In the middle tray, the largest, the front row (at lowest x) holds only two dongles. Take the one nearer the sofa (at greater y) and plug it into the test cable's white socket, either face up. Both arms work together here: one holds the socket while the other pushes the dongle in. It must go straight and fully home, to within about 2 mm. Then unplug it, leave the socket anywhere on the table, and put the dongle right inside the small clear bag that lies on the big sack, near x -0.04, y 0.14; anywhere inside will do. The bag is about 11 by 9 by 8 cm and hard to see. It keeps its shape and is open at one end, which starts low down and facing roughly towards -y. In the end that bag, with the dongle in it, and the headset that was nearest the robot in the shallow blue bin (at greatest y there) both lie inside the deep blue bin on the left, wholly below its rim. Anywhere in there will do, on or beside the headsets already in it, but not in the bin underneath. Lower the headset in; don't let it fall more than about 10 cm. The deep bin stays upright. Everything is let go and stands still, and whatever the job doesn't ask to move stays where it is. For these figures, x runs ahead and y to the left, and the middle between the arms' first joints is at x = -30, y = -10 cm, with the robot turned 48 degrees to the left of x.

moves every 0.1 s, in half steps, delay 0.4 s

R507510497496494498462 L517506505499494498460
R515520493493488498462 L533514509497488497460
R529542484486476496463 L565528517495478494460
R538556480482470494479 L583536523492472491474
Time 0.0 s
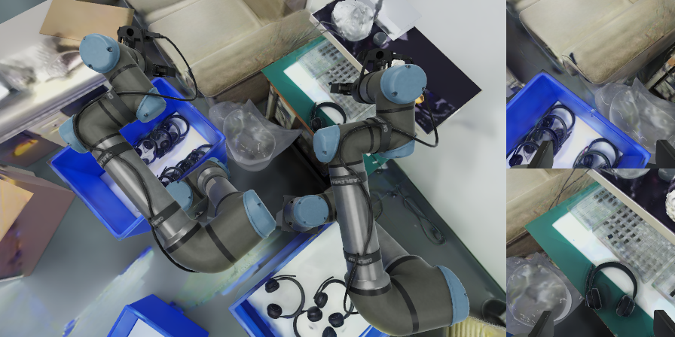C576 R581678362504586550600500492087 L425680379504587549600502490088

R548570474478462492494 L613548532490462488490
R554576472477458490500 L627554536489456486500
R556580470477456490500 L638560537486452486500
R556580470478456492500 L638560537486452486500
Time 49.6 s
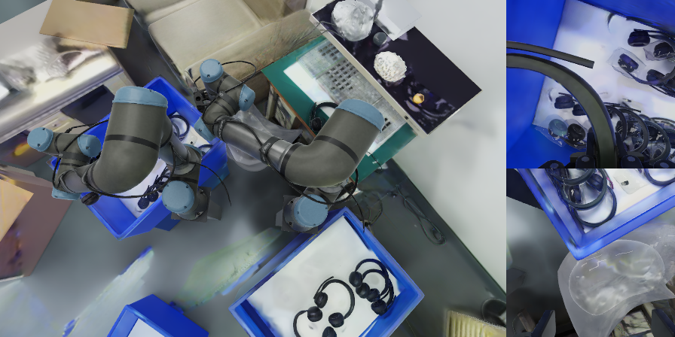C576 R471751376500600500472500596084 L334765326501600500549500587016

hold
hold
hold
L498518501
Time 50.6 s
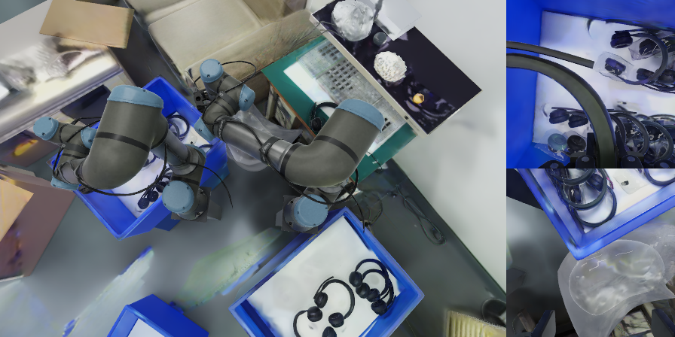C576 R471751376500600500472500596084 L332771333500600500559500581016

L494656499
L499656498
L500656500
L503658500
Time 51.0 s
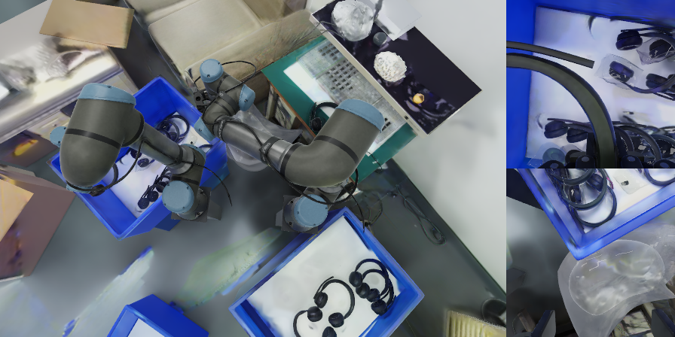C576 R471751376500600500472500596084 L330795333500600500559500581016

L503656500
L503646500
L500636500
L500610500
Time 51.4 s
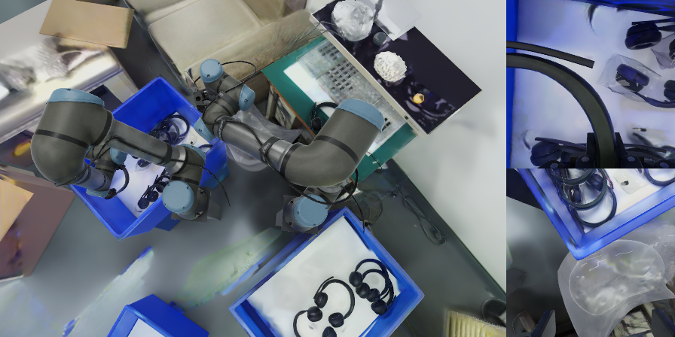C576 R471751376500600500472500596084 L330823333501600500559499581016

L500592500
L503572500
L501568502
L503558500
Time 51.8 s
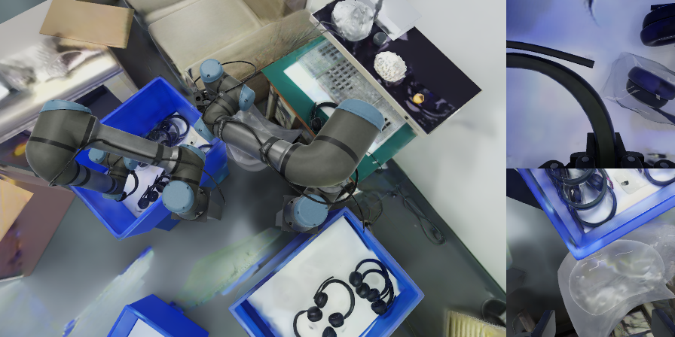C576 R471751376500600500472500596084 L330848333501600500559499581016

L500554500
L502532499
L500514500
L500500500500500500516
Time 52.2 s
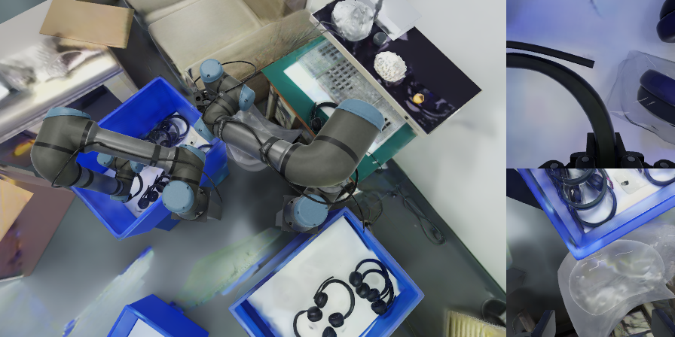C576 R471751376500600500472500596084 L330860333501600500559499581016

L500498500500500500516
L500498500500500500516
L500498500500500500509
hold
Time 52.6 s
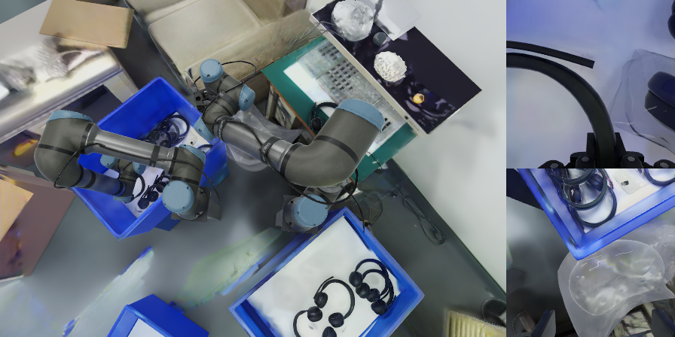C576 R471751376500600500472500596084 L330864333501600500559499581016

hold
hold
hold
L500482500
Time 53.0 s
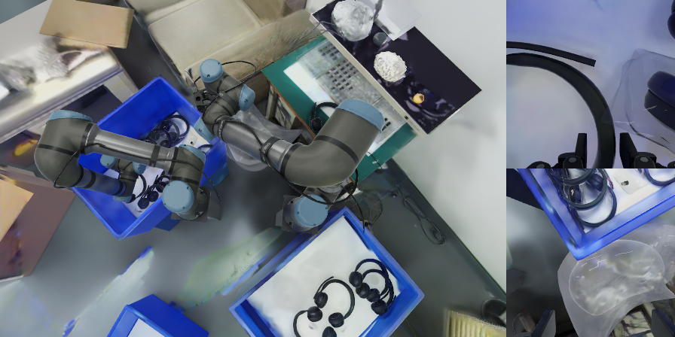C576 R471751376500600500472500596084 L330864333501600500559499581032

L500462500
L500424500501500502540
L500402500501500502540
L498368501500500500540
L497354500500500500540
L497340500498500501529
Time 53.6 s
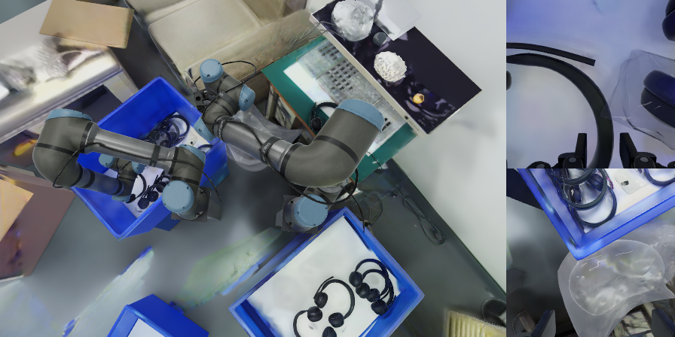C576 R471751376500600500472500596084 L330858333501600500559499581032

L500340500500500500516
L497338500
L498338501
L497338500
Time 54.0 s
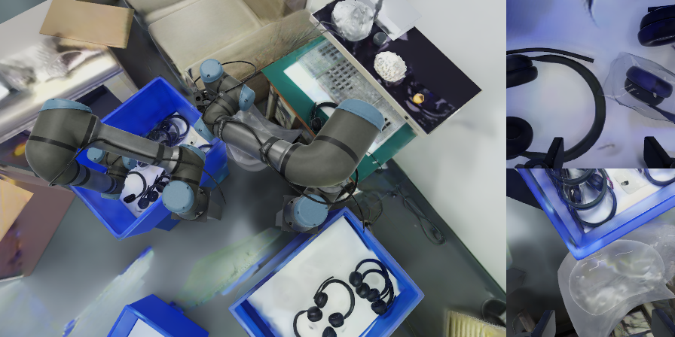C576 R471751376500600500472500596084 L330833333500600500559499581084

L500338500
L497354500
L498372501
L497408500
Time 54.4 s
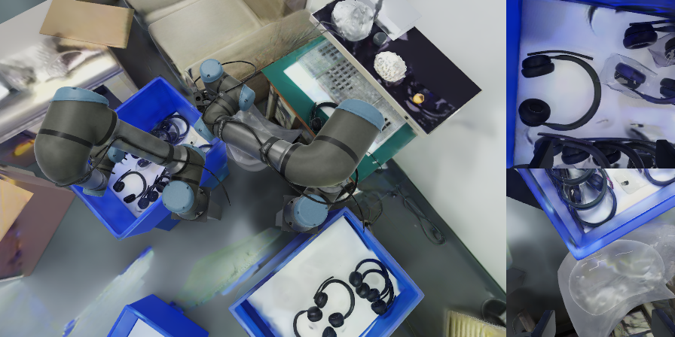C576 R471751376500600500472500596084 L330804333501600500559499581087

L498428501
L498466501
L498484501
hold
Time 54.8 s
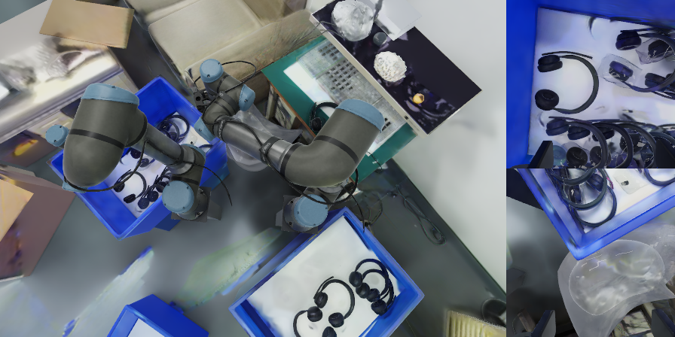C576 R471751376500600500472500596084 L330780333501600500559499581087

hold
hold
hold
hold
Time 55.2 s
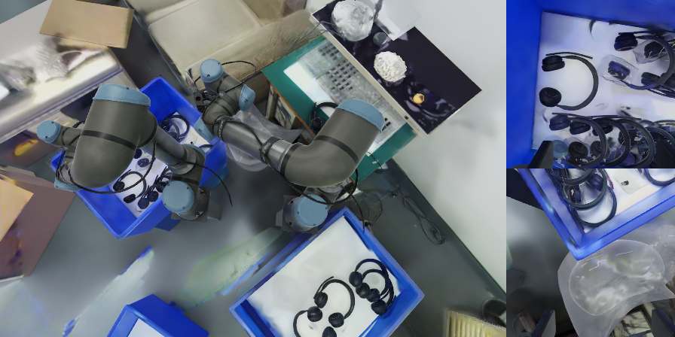C576 R471751376500600500472500596084 L330775333501600500559499581087

hold
hold
hold
hold
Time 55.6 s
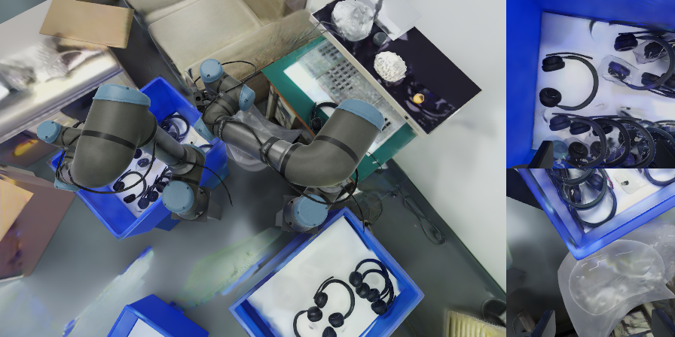C576 R471751376500600500472500596084 L330775333501600500559499581087

hold
hold
hold
hold
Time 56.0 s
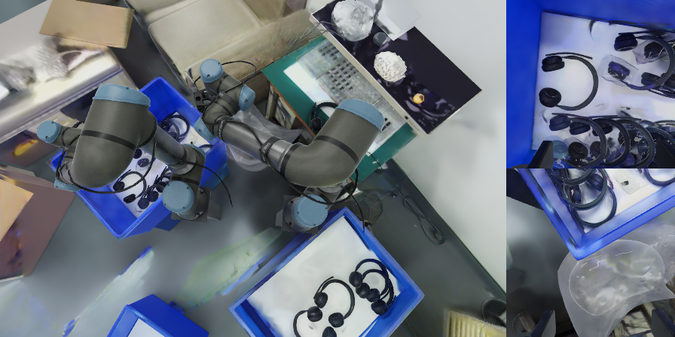C576 R471751376500600500472500596084 L330776333501600500559499581087

done
